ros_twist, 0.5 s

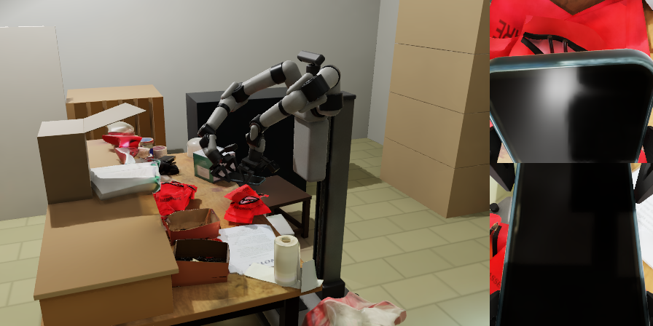R 354 25 173, -52 53 -67, 71 70 0, 81. L 296 86 181, 12 -16 -98, 78 63 0, 86. Camera 880 1717 880, -30 -89 -34, -95 32 0

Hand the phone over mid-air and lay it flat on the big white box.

right_twist: {linear: {x: -0.001, y: -0.001, z: -0.001}, angular: {x: -0.01, y: 0.00, z: 0.00}}
right_gripper: {position: 0.040}
left_twist: {linear: {x: -0.008, y: 0.012, z: 0.060}, angular: {x: -0.01, y: 0.00, z: 0.00}}
left_gripper: {position: 0.090}
